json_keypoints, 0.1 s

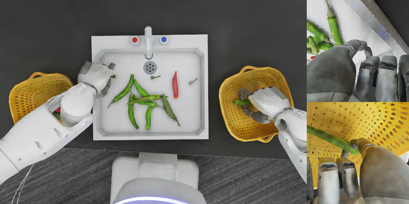R 423 -305 37, -4 21 -98, -99 -14 0, 14, tips -43 -83 193, -42 -103 192, -24 -75 101, -4 -76 95, 16 -83 86. L 506 155 41, 8 -4 -100, 99 -6 9, 2, tips -39 88 191, -39 96 190, -21 73 101, -1 75 98, 17 80 87. Camera 435 -1 856, -2 1 -100, 1 -100 -1
{"right": {"points": [427.1, -330.1, 153.8, 439.8, -302.1, 36.6, 405.8, -307.0, 36.7], "thumb": [-43.2, -82.7, 193.1], "index": [-41.8, -103.4, 192.0], "middle": [-23.8, -74.8, 101.1], "ring": [-3.8, -76.4, 95.0], "little": [16.4, -83.2, 85.9]}, "left": {"points": [496.0, 159.2, 160.6, 516.9, 154.3, 42.0, 495.2, 155.5, 40.1], "thumb": [-38.7, 87.8, 191.3], "index": [-39.2, 95.6, 190.0], "middle": [-21.0, 73.3, 101.3], "ring": [-0.6, 75.3, 97.6], "little": [16.9, 79.7, 86.7]}}

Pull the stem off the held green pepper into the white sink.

{"right": {"points": [427.0, -330.3, 140.8, 439.3, -302.2, 23.6, 406.1, -307.1, 23.7]}, "left": {"points": [495.9, 158.2, 154.6, 516.9, 153.0, 36.0, 494.8, 154.3, 34.1]}}
